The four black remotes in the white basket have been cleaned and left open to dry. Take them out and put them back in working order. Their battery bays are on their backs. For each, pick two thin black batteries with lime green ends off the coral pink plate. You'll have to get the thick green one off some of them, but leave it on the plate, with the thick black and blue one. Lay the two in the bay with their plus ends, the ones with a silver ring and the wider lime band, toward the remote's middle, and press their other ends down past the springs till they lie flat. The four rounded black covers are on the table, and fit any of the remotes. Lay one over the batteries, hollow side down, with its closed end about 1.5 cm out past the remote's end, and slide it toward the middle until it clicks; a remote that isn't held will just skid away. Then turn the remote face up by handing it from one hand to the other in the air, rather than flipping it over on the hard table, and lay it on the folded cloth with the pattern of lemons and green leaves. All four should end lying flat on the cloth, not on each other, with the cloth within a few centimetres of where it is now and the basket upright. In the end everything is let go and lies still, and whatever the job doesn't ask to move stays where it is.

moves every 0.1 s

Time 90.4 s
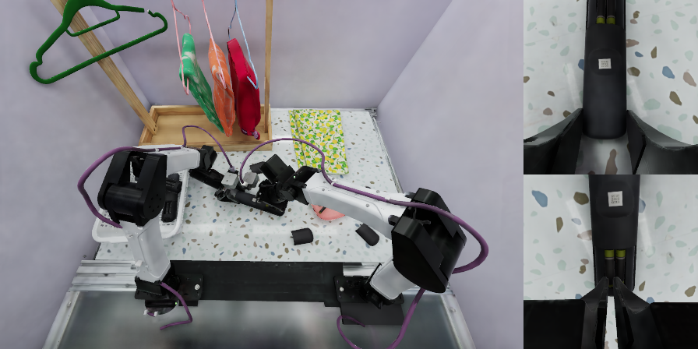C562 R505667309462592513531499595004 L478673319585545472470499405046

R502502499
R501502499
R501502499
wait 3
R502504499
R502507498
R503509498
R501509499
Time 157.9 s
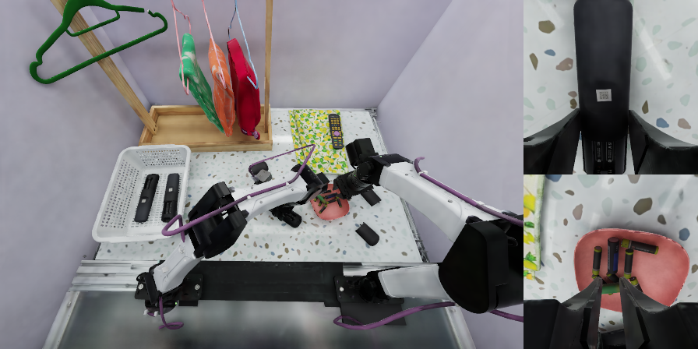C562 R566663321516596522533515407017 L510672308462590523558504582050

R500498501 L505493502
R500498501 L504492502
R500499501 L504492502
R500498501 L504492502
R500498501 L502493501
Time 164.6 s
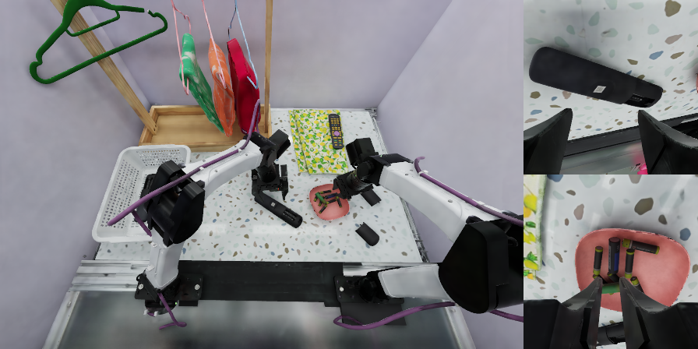C562 R566663321516596522533516407017 L506664314522597494597478491071

L499491490516587492500
L500490492517587492500
L501490495517587491500
L502491496517587491500
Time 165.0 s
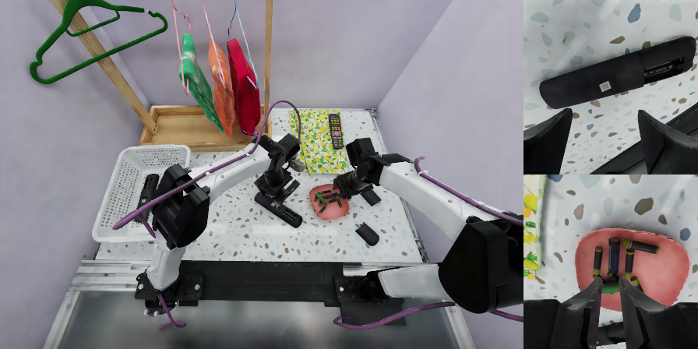C562 R566663321516596522533516407017 L506664313521597493559481422071

L502490497518587491500
L502489496518587491500
L502487495518588490500
L502481501512566482500
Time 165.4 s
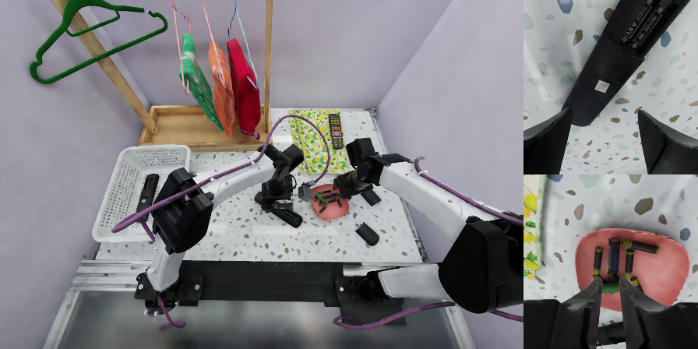C562 R566663321516596522533516407017 L503667312517598489486491401071

L501477506505545474500
L501478507496527469500
L498480508491517467500
L501482506488514466500
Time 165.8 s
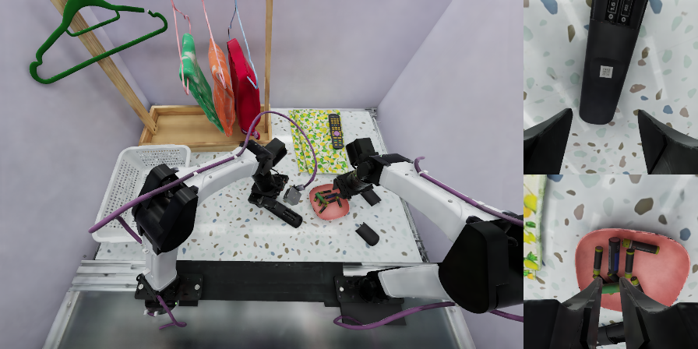C562 R566663321516596522533516407017 L499667316533592480460495408071

L504482500487513466500
L507481497486513465500
L506483495485512465500
L507486491487510473500
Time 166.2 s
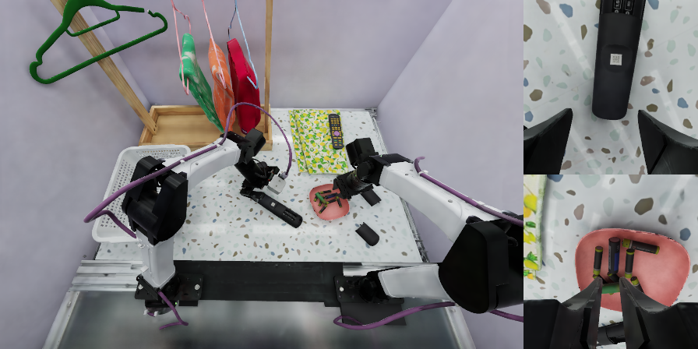C562 R566663321516596522533516407017 L497666320553579470453499412071

L506492488485509475500
L507491487485508477500
L506489490485507476500
L505488493486506476500
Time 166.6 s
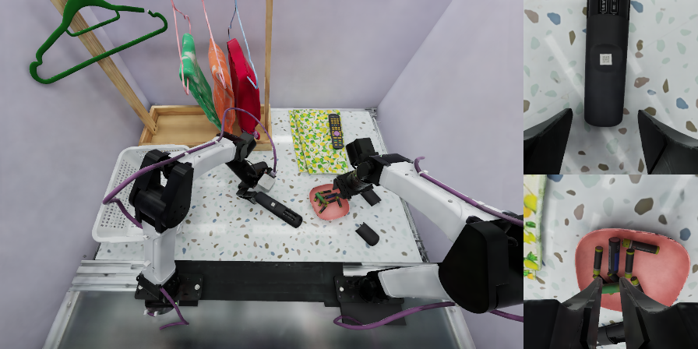C562 R566663321516596522533516407017 L496669319561567458447496415071

L506485496487505476500
L508484495487505475500
L509482494489504478500
L509480493491502483500
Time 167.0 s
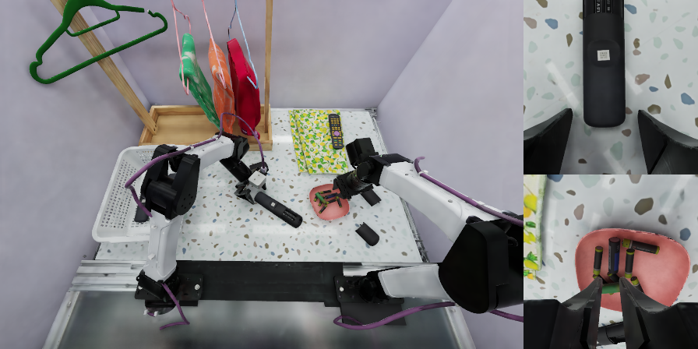C562 R566663321516596522533516407017 L495672319567554450442497419071

L509477494493500487500
L510475496494499489500
L510476498494498491500
L509478499494498492500
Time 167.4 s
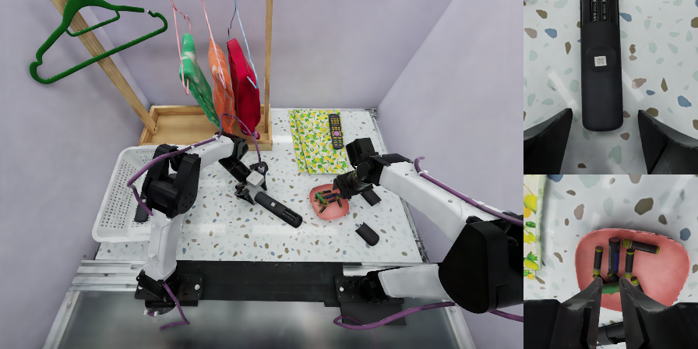C562 R566663321516596522533516407017 L496670319569551448440500420071

L508481498494497493500
L505487495494498495500
L502493494494498497500
L500497496496499499500
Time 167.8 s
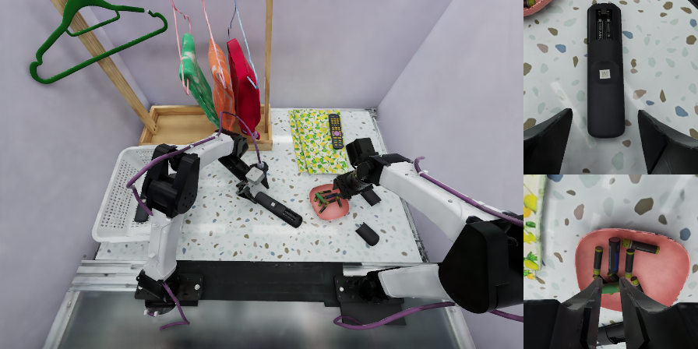C562 R566663321516596522533516407017 L498666318572545447441499419071

L500499499
hold
L500502501
hold
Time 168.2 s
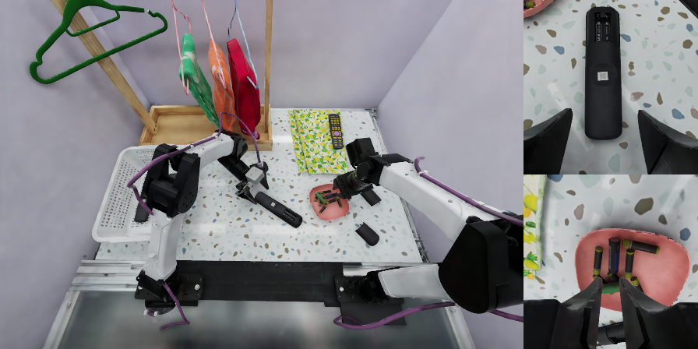C562 R566663321516596522533516407017 L498666317573543447442498419071

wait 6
L499505502501498500500
L499510503501497500500
L499514502
L498515499
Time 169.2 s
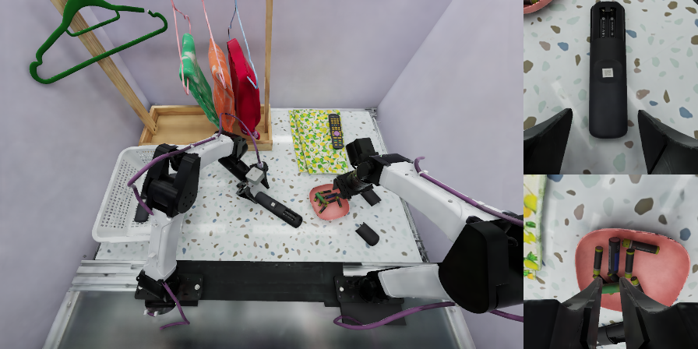C562 R566663321516596522533516407017 L498668319574544449443500418071

L498512498
L498512497
L497514496
L497514495497499501500
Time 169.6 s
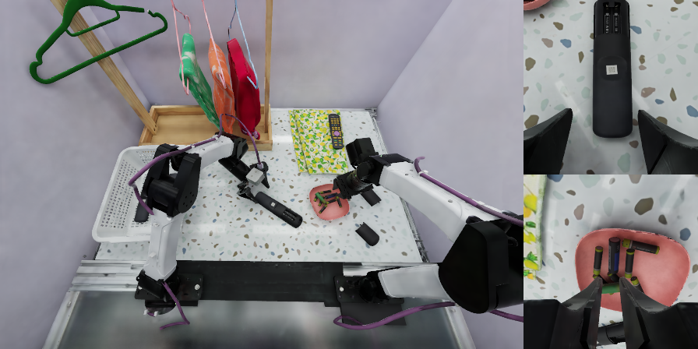C562 R566663321516596522533516407017 L499669320574545450443502418071

L497514495497499501500
L497514495497499501500
L497512495497499501500
L496510495496499502500
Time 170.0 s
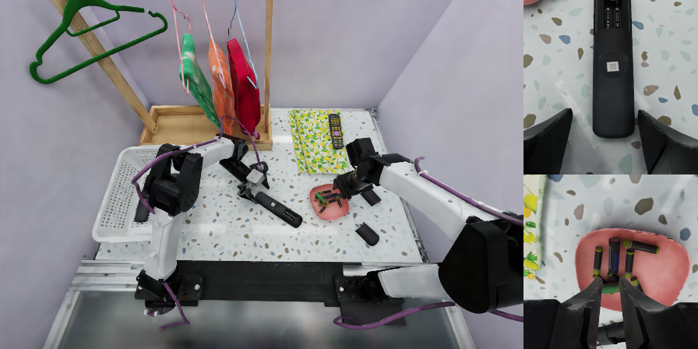C562 R566663321516596522533516407017 L499671320574545450443502418071

L496508494496499502500
L496507494497499501500
L496506494497499501500
L496506494497499501500
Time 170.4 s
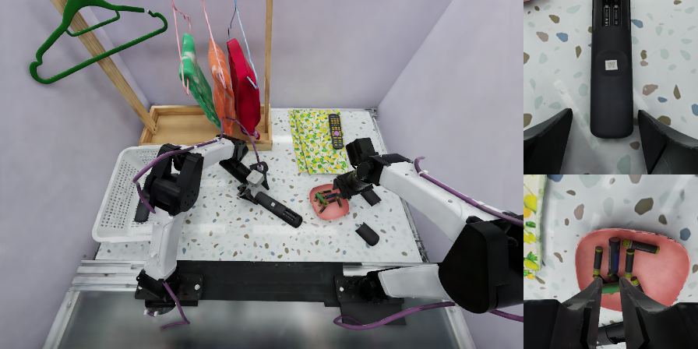C562 R566663321516596522533516407017 L498672319574545450444501417071

L497504495
L499502498
hold
hold
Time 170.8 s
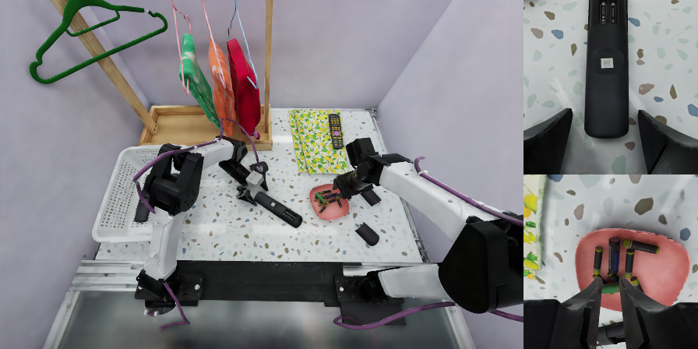C562 R566663321516596522533516407017 L498673318574544450444499417071

hold
R495499495503496495500 L500500499500500500460
R489499490506493491500 L500500499500500500460
R484499485508489486500 L500500499500500500460
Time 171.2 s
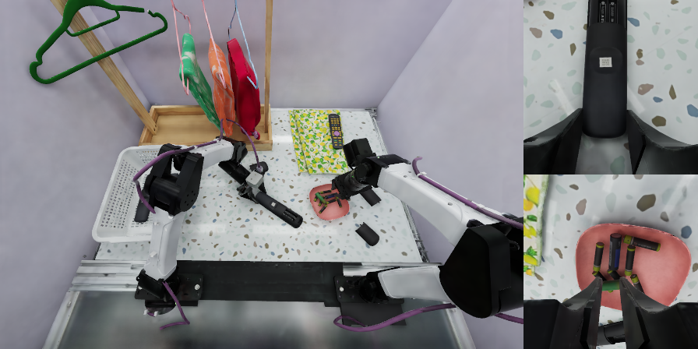C562 R564662320518595525538516409017 L498673318574544449444498417046

R483501481509488483500 L501499500500501500460
R487503482510489481500 L501499500500501500460
R490505484511491481500 L501499501500501500460
R497504490509495485500
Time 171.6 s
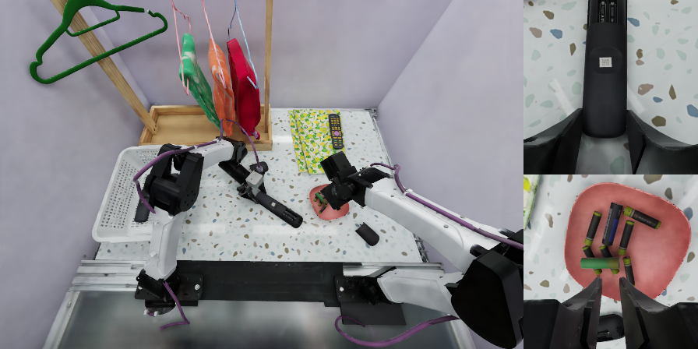C562 R556662314527589535555516418017 L498673318574544449444498417046

R499504493509496487500
R500503495509497488500
R499505492508496488500
R498504492507496490500
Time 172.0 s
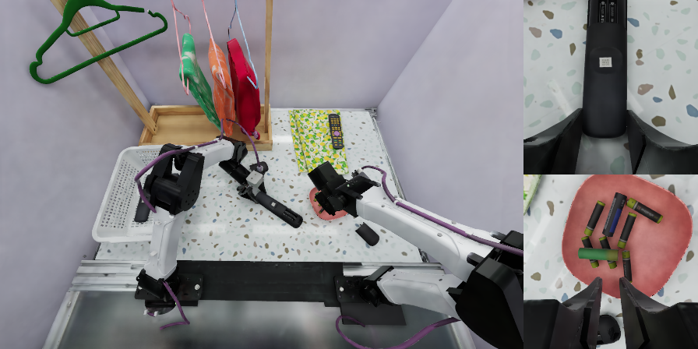C562 R553663312533584543562514423017 L498673318574544449444497417046

R502505495507498491500
R503506496507498491500
R502507496507498491500
R501508495506497491500
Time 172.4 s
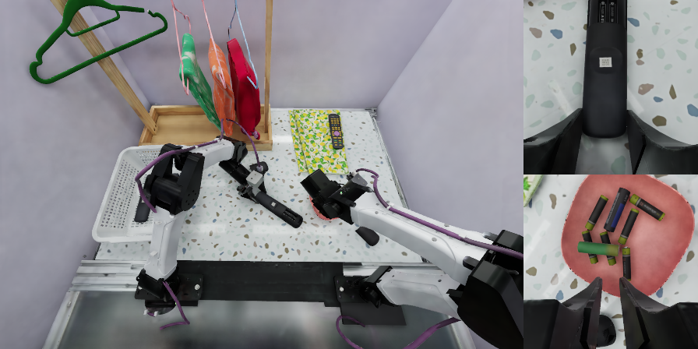C562 R551663310536580548566514427017 L498673318574544449444498417046

R502509496506498492500
R505508497504499493500
R507508498503500494500
R507507499502501495500
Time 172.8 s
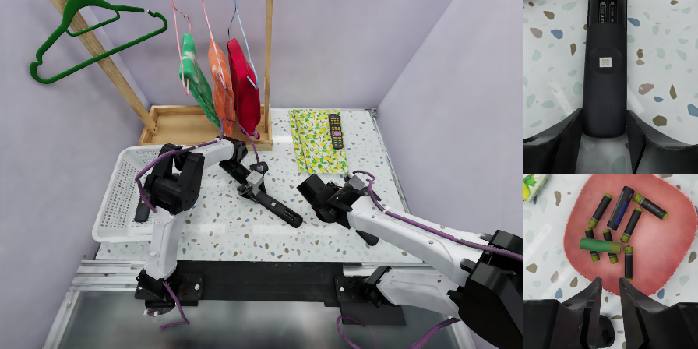C562 R551663310537577551569514429017 L498673318574544449444498417046

R507508498501501496500
R507508497501501496500
R507508497501501496500
R506507497500501496500
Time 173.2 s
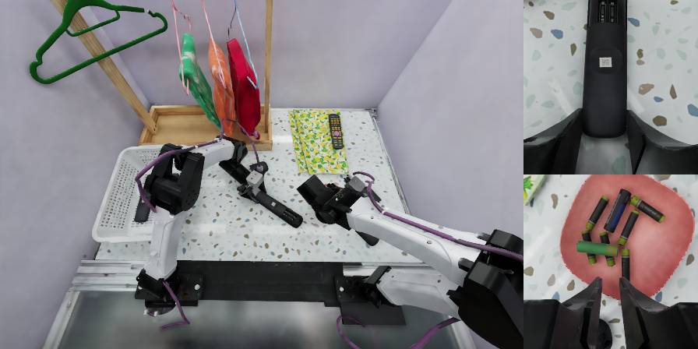C562 R552665310539576551568513428017 L498673318574544449444498417046

R503505498
R501502500
hold
hold
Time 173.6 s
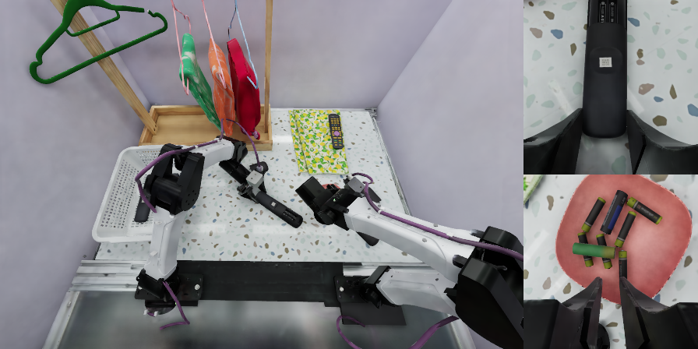C562 R552665310541575552568512428017 L498673318574544449444498417046

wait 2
R501504497499498499500
R501507496498497498500
R500508496497497498500
R500507497497497497500
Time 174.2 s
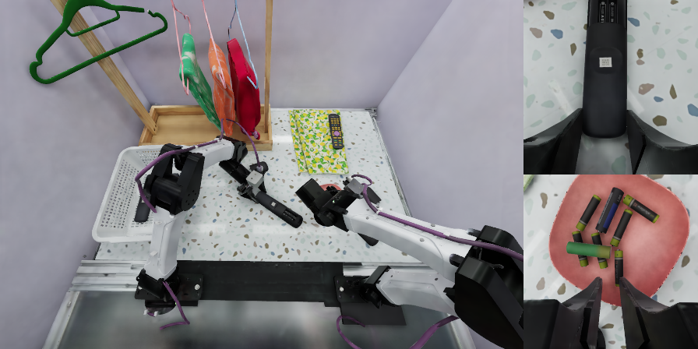C562 R553667309542575551569511428017 L498673318574544449444498417046

R500508498497497497500
R500506498497497497500
R501506498497498497500
R501506498496498497500
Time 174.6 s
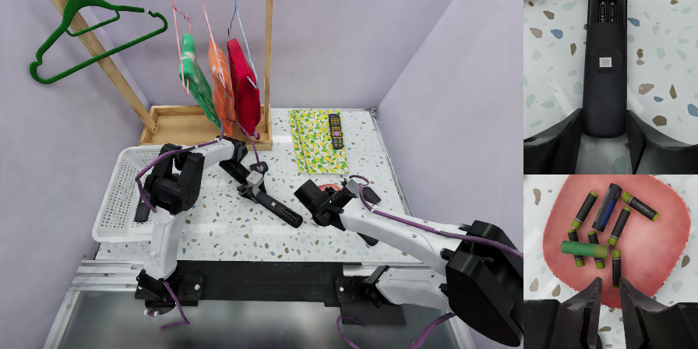C562 R553669308543576549569508428017 L498673318574544449444498417046

R501504498497498498500
R500502499498498498500
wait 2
R501502499498498498500
R501505498497498497500
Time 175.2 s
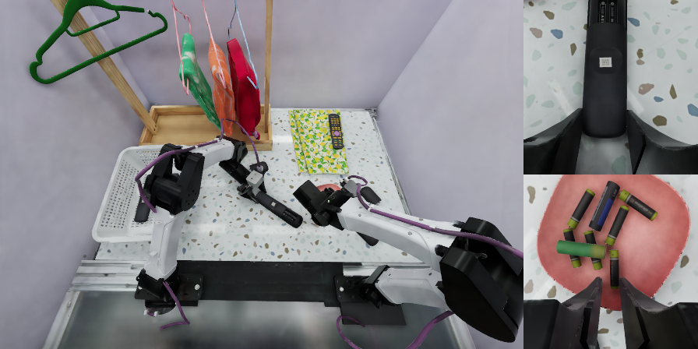C562 R553670308544576548569506428017 L498673318574544449444498417046

R502505498497498497500
R502506498496498497500
R502505498497498498500
R502505498497498497500
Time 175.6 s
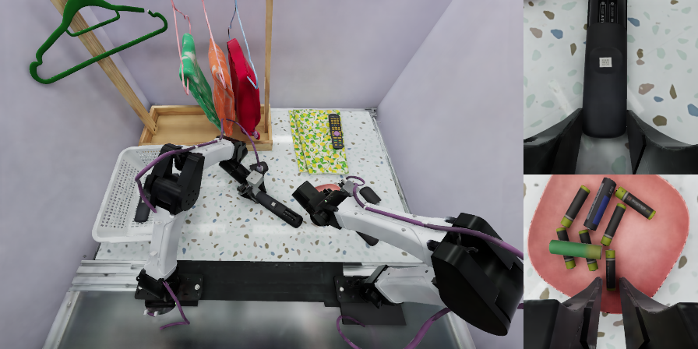C562 R554672307545576547570503428017 L498673318574544449444498417046

R502506498497498497500
R502505498497498498500
R501502499498498498500
hold
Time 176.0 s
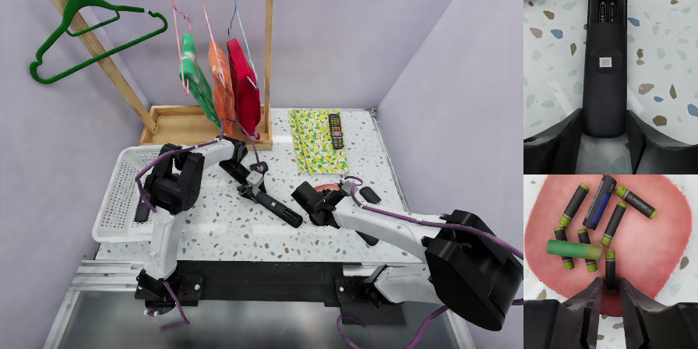C562 R554673307546576546570501428017 L498673318574544449444498417046

hold
R501500499498499499483
R501500499498499499483
R501500499498499499491
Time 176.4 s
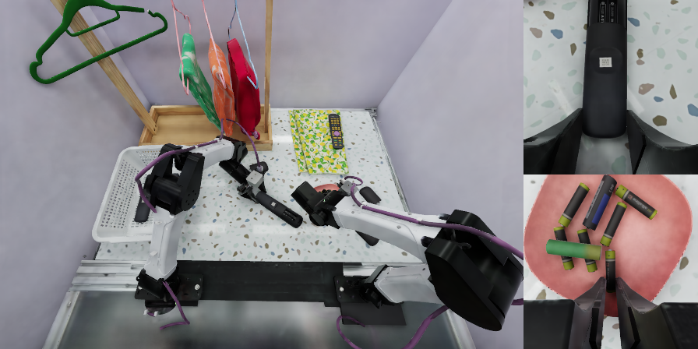C562 R554673307546576546570501429009 L498673318574544449444498417046

R501500499499499499491
R501500499499499500492
R500489499499498500492
R500478499499497500492
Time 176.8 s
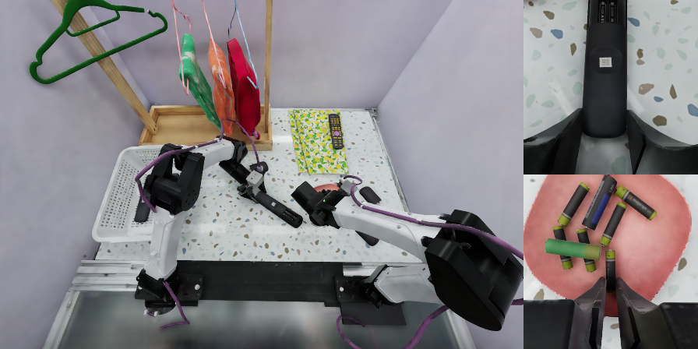C562 R554673307546576546571499430009 L498673318574544449444498417046

R498472500498489500492
R494468503498482502492
R489469505498476503492
R486474503496473503492
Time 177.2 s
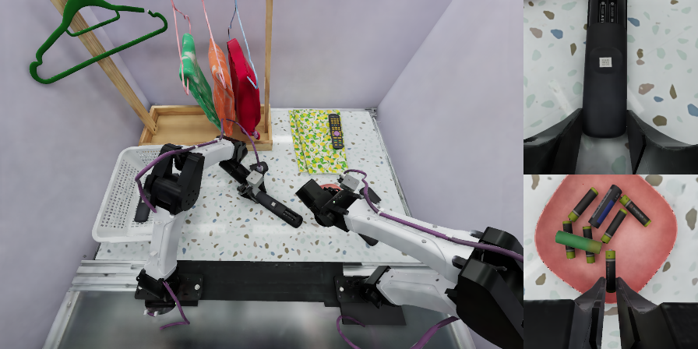C562 R554666306540576551582495443009 L498673318574544449444498417046

R482480502495471502492
R480484501494470502492
R476486502495469503492
R473487503495469504492
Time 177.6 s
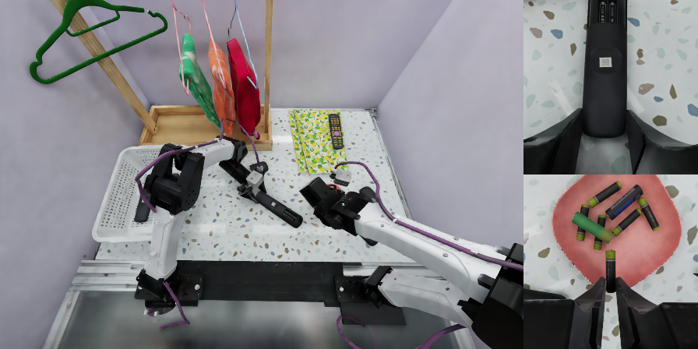C562 R552662305529580553594489467009 L498673318574544449444498417046

R470488503496469505492
R469489503496469506492
R466488504497469506492
R464487504498468507492
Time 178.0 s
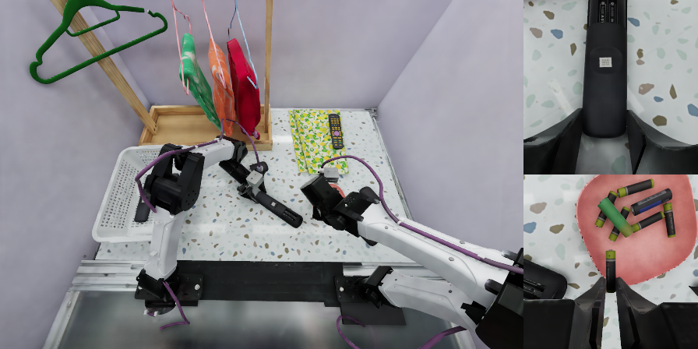C562 R548662304516584552599485494009 L498673318574544449444498417046

R462487505498468508492
R460486506498468509492
R459486507498468509492
R458486507499467509492
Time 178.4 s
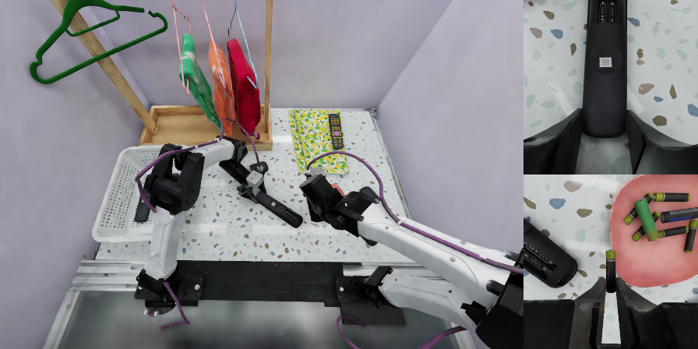C562 R542662303502587549596486523009 L498673318574544449444498417046

R458488506498467509492
R459490505498467508492
R459491505497467508492
R458490505498467509492
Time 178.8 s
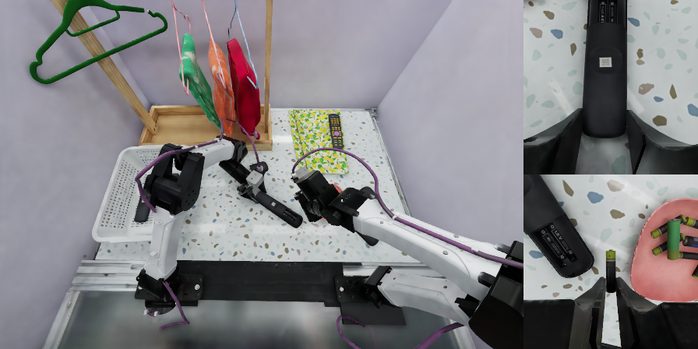C562 R536663303489590541586488550009 L498673318574544449444498417046

R464489505499475509492
R466490505499477509492
R467490505500479509492
R468491504499480509492
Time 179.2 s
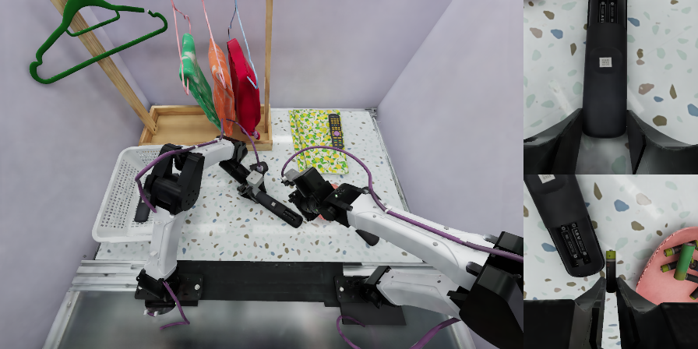C562 R532664303482592535574490566009 L498673318574544449444498417046

R471490504500484509492
R473491504500484510492
R474492504500484509492
R473494504499483509492
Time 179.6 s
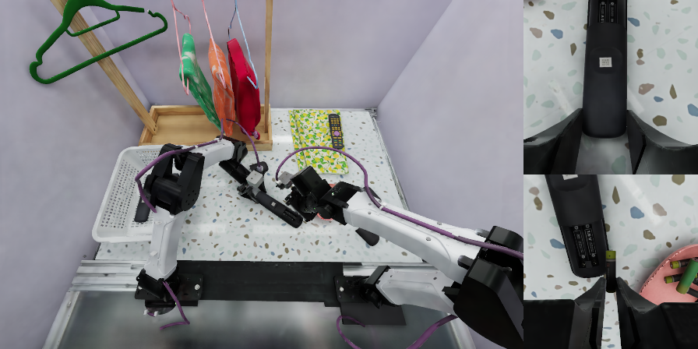C562 R530665303477593529565492576009 L498673318574544449444498417046

R474494505499484509492
R476492506500488510492
R478489506501492510492
R480488507501495510492
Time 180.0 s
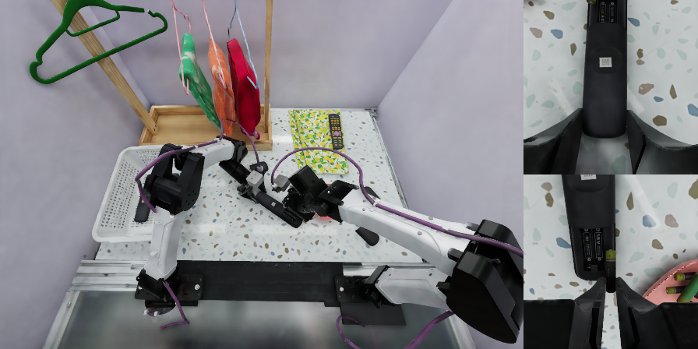C562 R528666302475594524557494582009 L498673318574544449444498417046

R481488507502496510492
R481488508502498509492
R481488507502498509492
R483488507502499509492
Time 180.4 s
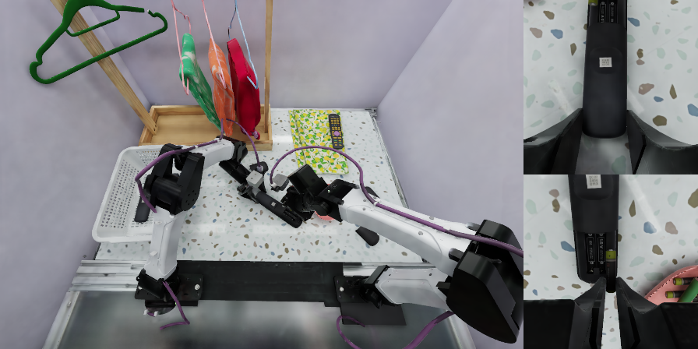C562 R526665303471592525556495583009 L498673318574544449444498417046

R488492506501499507492
R494496502500500504492
R497497500
R499498500
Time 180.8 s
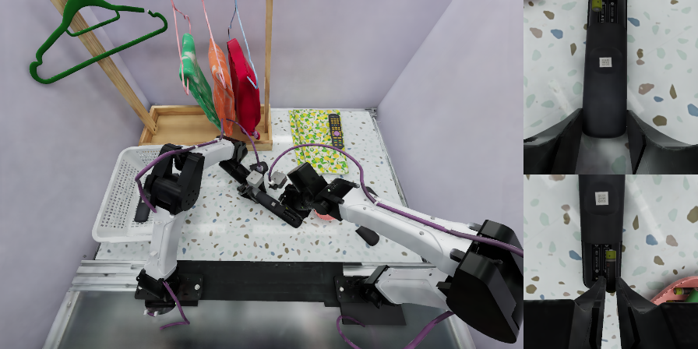C562 R523663304466591524554498584009 L498673318574544449444498417046

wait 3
R500501498499502501492
R498503496498504503491
R498504495498505503492
R499506495498505502491
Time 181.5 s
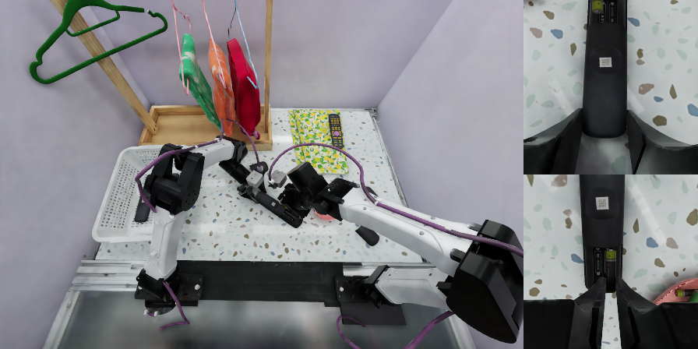C562 R522663304464590525556499583009 L498673318574544449444498417046

R502508494497504500492
R504509494497503499492
R505509493497502499491
R505509493497502499492
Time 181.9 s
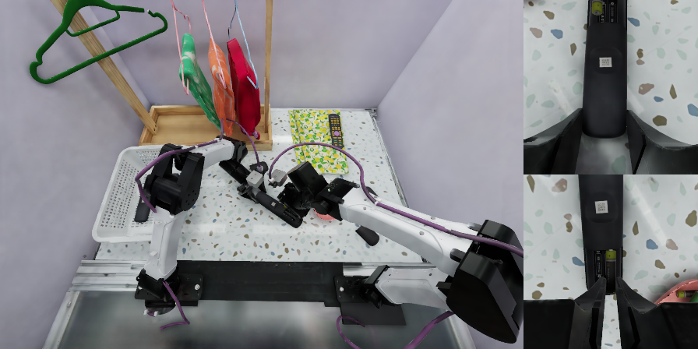C562 R521663305464590526558500582009 L498673318574544449444498417046

R506509493497501499492
R506509493497501499492
R505509493497501498492
R504507494
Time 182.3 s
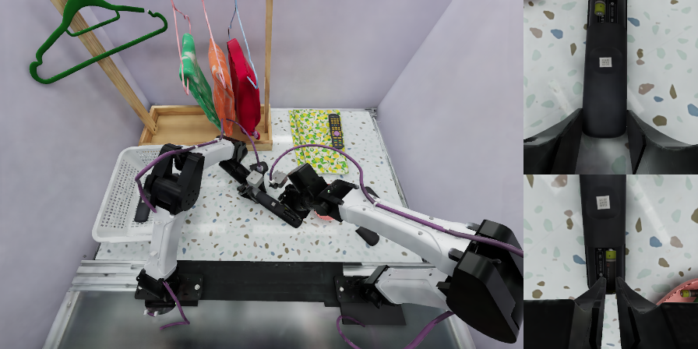C562 R522664303464590525558501581009 L498673318574544449444498417046

R502504497
R503503498
R503503498
R502502499
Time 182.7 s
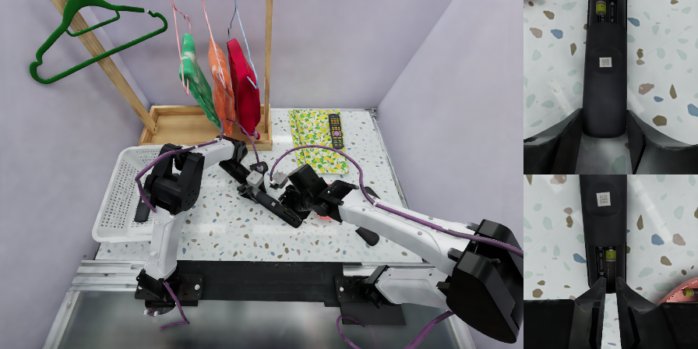C562 R522665303465590524559501581009 L498673318574544449444498417046

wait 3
R501504499499500499491
R501508498498500498491
R501510498497500498491
R502512497497500497491
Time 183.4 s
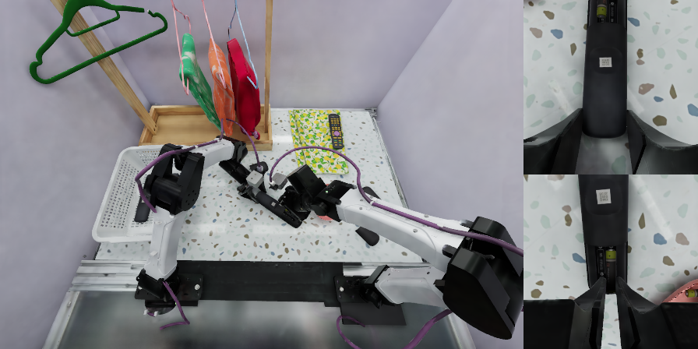C562 R523667302466591522559502581009 L498673318574544449444498417046

R502510498497500498491
R501508498497500498492
R501507499
R501507498
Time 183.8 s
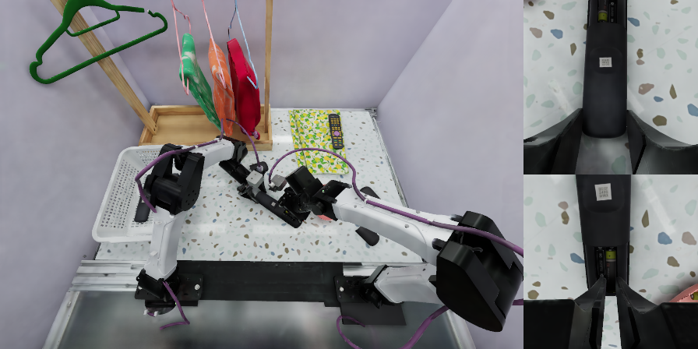C562 R523669302468593520559502581009 L498673318574544449444498417046

R497502501
R493500504501499502491
R490499507502499503492
R488497510503499504491
R485495512504499505491
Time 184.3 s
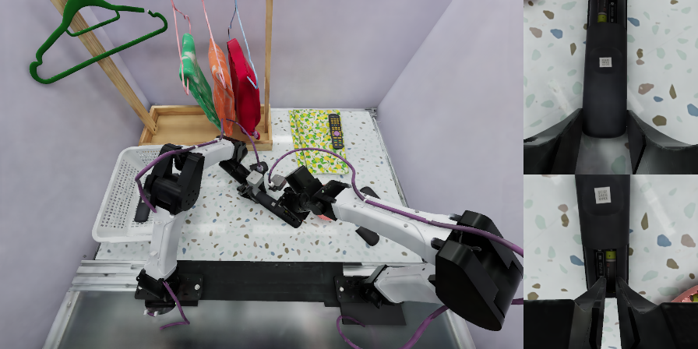C562 R523669302468592521559502581009 L498673318574544449444498417046

R483494514504499506491
R484494513504499505491
R484494513504499505491
R484494513504499505514
R484494512504499505507
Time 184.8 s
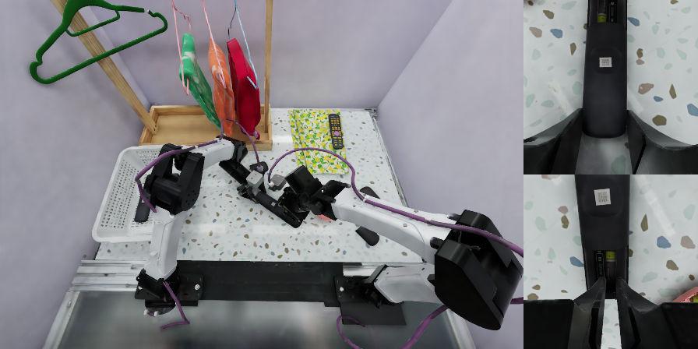C562 R522670303467592521559502581014 L498673318574544449444498417046

R484493512504499505506
R488491509503499505500
R492491505502499503500
R497495501
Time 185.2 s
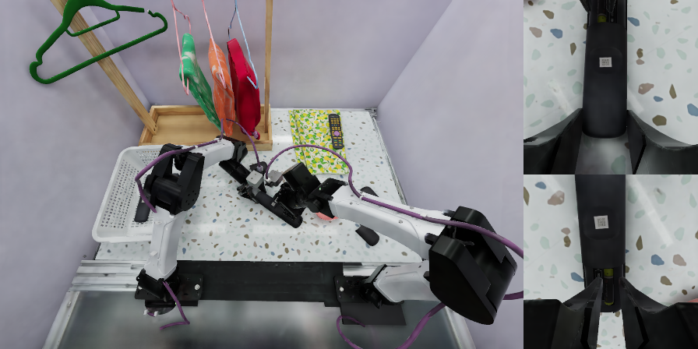C562 R518668306463590524558502581017 L498673318574544449444498417046

R501498498
R506498493497500496500
R511497489494501493500
R511497490495501493500
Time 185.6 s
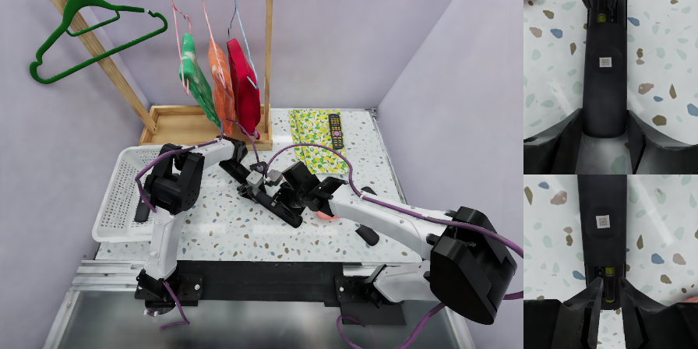C562 R518667306464590523558503581017 L498673318574544449444498417046

R512495490496501494500
R513495491496501495500
R513495491497501496500
R513495492499501497500
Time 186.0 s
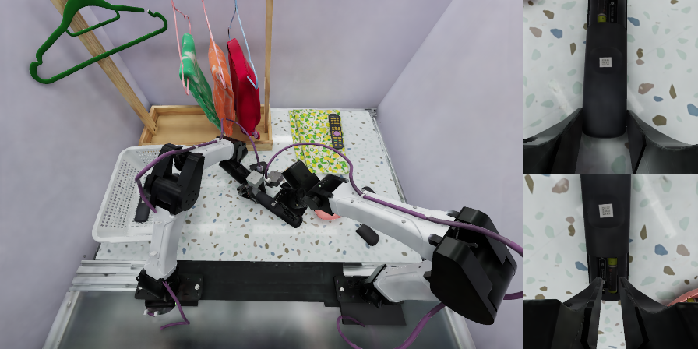C562 R520666304466592520558504581017 L498673318574544449444498417046

R510497494502501500490
R509499496504501502490
R510506495503501501494
R510512494500501498500
